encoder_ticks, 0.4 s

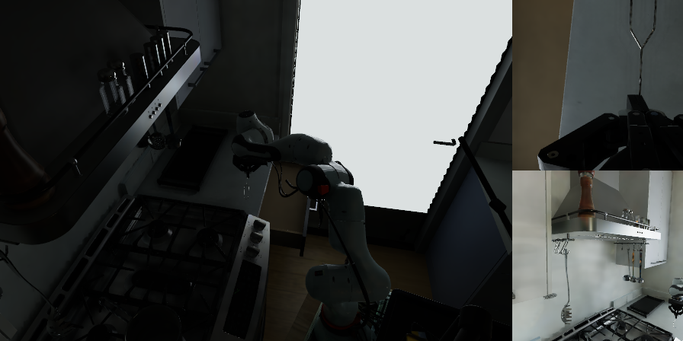R joints 119 -45 -139 -74 -29 109 41, 611 -407 87, 0 0 -100, 88 47 0, 2. Camera -52 642 1205, 38 -65 -66, -86 -51 0
3402,1539,461,1208,1721,3286,2518,2

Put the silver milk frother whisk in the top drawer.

3399,1543,463,1199,1722,3289,2516,0
